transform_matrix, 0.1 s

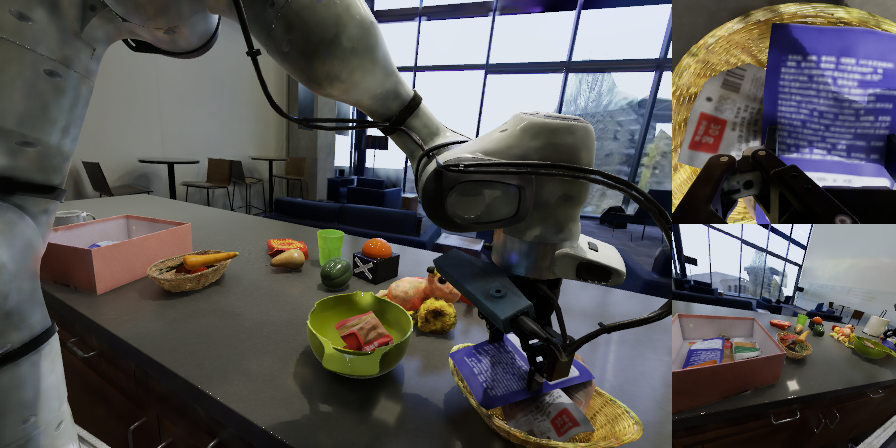R 357 -519 85, 18 -5 -98, 77 62 11, 73. Camera -127 -444 382, 89 39 -23, 41 -91 4
matrix: -0.606 0.774 0.183 0.357 0.780 0.623 -0.054 -0.519 -0.156 0.110 -0.982 0.085; gripper: 0.073

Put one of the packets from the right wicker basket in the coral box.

gripper: 0.067
